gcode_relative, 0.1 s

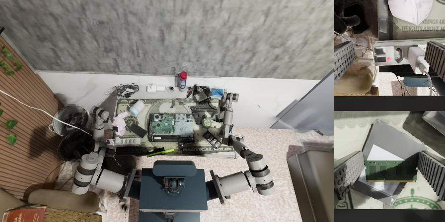R 558 -391 18, 2 -13 -99, -100 0 -2, 67. L 369 442 111, -1 0 -100, 4 -100 0, 81. Camera -162 29 1341, 51 0 -86, 2 -100 1

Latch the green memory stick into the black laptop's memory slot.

T1 G91 G1 X0.0 Y0.0 Z0.0 A0.0 B0.2 C0.0 S62.9
